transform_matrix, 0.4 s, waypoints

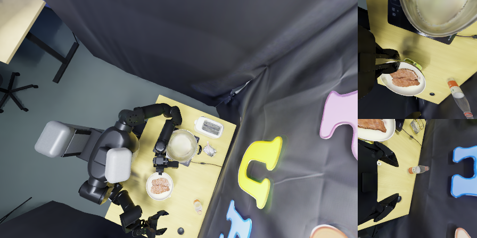R 483 -354 235, 78 18 -60, 24 -97 3, 92. L 292 -69 196, 11 -45 -89, 31 -83 46, 6. Camera 337 202 1446, -6 14 -99, 93 38 0
right matrix: 0.577 0.244 0.779 0.483 0.168 -0.969 0.178 -0.354 0.799 0.028 -0.601 0.235; gripper: 0.092
left matrix: 0.946 0.306 0.109 0.292 0.321 -0.834 -0.449 -0.069 -0.046 0.460 -0.887 0.196; gripper: 0.006

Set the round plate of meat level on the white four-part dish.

left matrix: 0.955 0.280 0.102 0.298 0.295 -0.838 -0.459 -0.114 -0.043 0.468 -0.882 0.174; gripper: 0.000
